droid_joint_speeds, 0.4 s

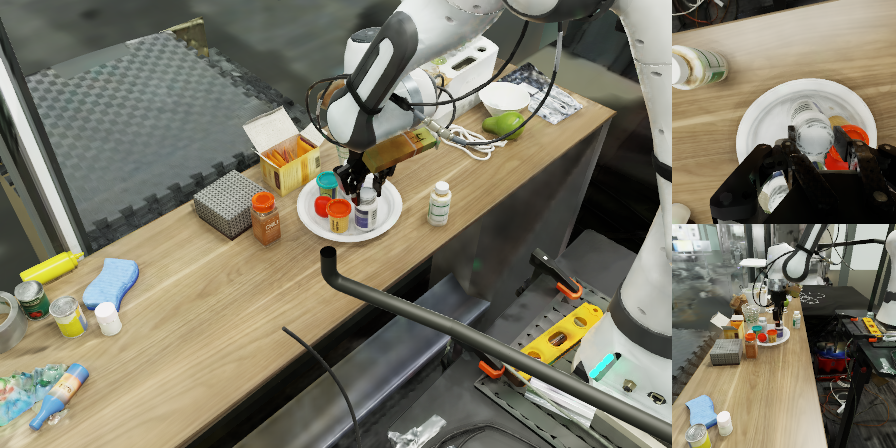R joints 17 32 -14 -126 16 155 0, 547 16 83, -1 0 -100, 17 98 0, 40. Camera -88 680 912, 52 -48 -70, -68 -73 0

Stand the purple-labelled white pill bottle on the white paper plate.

[0.00, 0.00, 0.00, 0.00, 0.01, 0.00, -0.01, 0.35]
